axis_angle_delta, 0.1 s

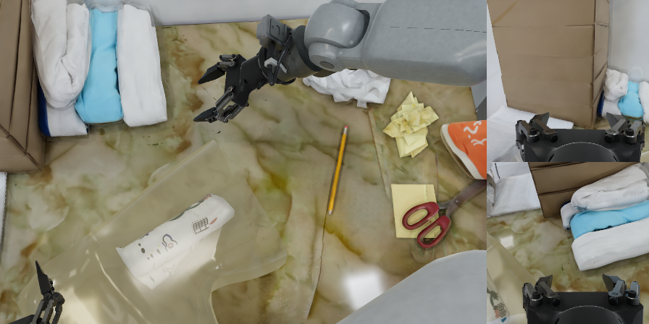R 562 -184 120, 36 62 -70, 81 -58 -9, 80. L 420 214 206, 96 -14 -25, -15 -99 -2, 89. Camera 119 -5 1056, 30 -18 -94, -52 -85 0

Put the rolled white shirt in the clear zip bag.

right position: 1.0 1.9 0.4; rotation: -0.03 0.04 -1.00 9.0; gripper: 8.1
